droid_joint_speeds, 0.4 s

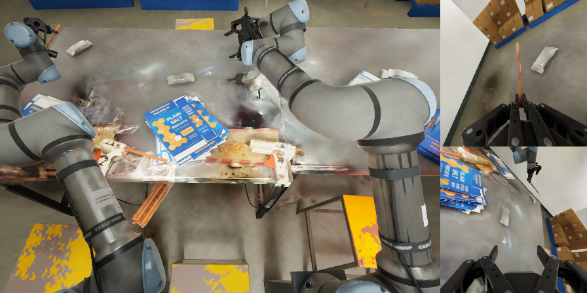R joints -78 -147 -49 -38 132 -93, 900 -62 181, 28 74 -61, 77 21 61, 88. L joints -58 -165 -24 -32 93 42, 966 773 112, 61 44 -65, 5 -85 -53, 13. Camera 77 -4 744, 51 -2 -86, -2 -100 1

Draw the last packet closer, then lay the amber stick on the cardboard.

[0.00, 0.00, 0.00, 0.00, 0.00, 0.00, 0.00, 0.00, 0.00, 0.00, 0.00, 0.00, 0.00, 1.00]
